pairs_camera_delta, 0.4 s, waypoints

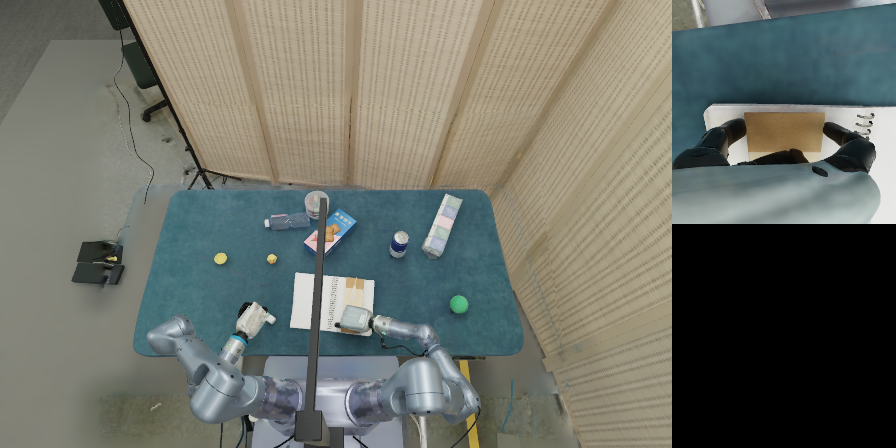R 54 372 1366, 0 54 84, -99 -9 6, 68, tips -7 91 122, -22 148 132, -26 79 87, -42 74 79, -59 69 77. L -296 311 1329, -35 2 94, 80 -52 31, 42, tips 3 87 123, 21 125 146, 30 69 105, 44 68 91, 58 62 77. Camera 1384, 0 -51 -86

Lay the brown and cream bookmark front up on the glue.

R: position x=-1 y=+0 z=+0 grip=+19 thumb thumb_x=-1 thumb_y=-6 thumb_z=+4 index index_x=+0 index_y=+5 index_z=-1 | L: position x=+0 y=+0 z=+0 rotation rx=+0.0 ry=-0.1 rz=-0.1 grip=+5 thumb thumb_x=+0 thumb_y=+0 thumb_z=+0 index index_x=+0 index_y=+0 index_z=+0 middle middle_x=+0 middle_y=+0 middle_z=+0
